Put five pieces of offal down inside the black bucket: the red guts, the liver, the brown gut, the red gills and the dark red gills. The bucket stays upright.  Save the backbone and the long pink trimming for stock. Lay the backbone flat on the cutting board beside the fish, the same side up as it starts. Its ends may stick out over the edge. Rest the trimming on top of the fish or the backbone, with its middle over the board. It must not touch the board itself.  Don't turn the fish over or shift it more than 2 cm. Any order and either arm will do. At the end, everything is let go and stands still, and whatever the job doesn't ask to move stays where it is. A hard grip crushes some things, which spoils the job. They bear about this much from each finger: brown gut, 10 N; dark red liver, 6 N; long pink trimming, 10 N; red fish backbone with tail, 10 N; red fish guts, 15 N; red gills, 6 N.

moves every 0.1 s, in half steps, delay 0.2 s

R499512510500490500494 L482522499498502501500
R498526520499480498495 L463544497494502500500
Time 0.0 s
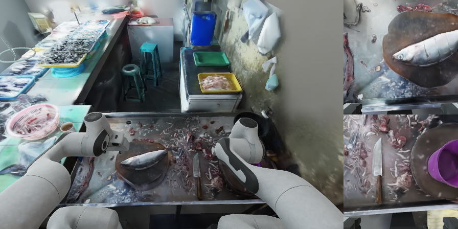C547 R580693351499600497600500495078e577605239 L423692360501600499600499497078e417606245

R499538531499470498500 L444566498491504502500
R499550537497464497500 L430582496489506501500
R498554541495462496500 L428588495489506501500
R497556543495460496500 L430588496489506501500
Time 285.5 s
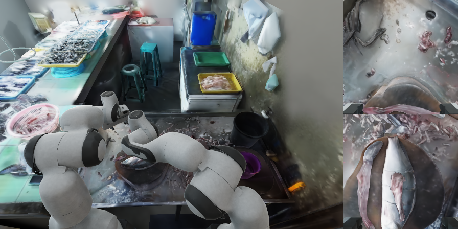C547 R459710379500600499536499407077e534617295 L414713421500600500581500559076e421608315

hold
hold
hold
hold
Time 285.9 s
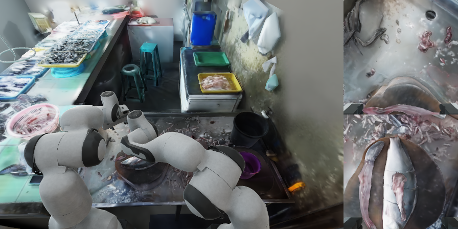C547 R459710379500600499536499407077e534617296 L414713421500600500581500559076e421608315

hold
hold
hold
hold
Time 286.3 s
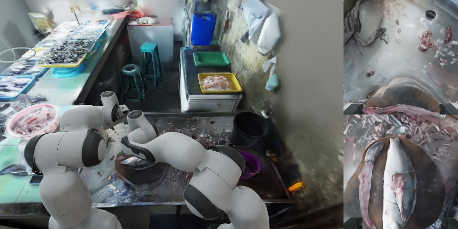C547 R459710379500600499536499407077e534617296 L414713421500600500581500559076e421608315

hold
hold
hold
hold
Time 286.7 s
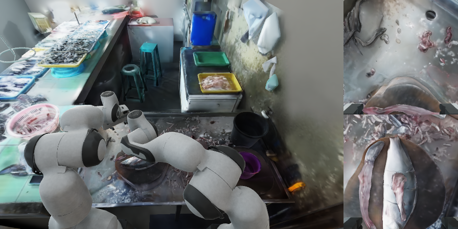C547 R459710379500600499536499407077e534617296 L414713421500600500581500559076e421608315

hold
hold
hold
hold
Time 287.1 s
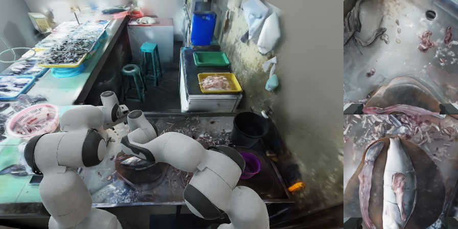C547 R459710379500600499536499407077e534617296 L414713421500600500581500559076e421608315

done
